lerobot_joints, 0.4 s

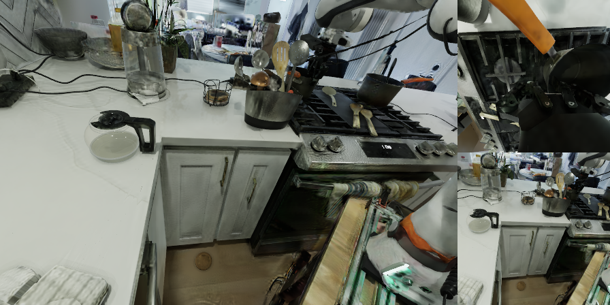R joints -6 26 -37 -89 17 112 87, 554 -403 130, 5 -4 -100, 73 -68 6, 45. Camera 262 558 379, 45 -64 -63, -73 -66 15
{"j1.pos": -5.6, "j2.pos": 25.7, "j3.pos": -37.3, "j4.pos": -88.9, "j5.pos": 16.9, "j6.pos": 112.2, "j7.pos": 87.1, "grip.pos": 51}

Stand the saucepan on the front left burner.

{"j1.pos": -6.1, "j2.pos": 26.9, "j3.pos": -37.0, "j4.pos": -88.3, "j5.pos": 17.5, "j6.pos": 113.7, "j7.pos": 85.7, "grip.pos": 51}
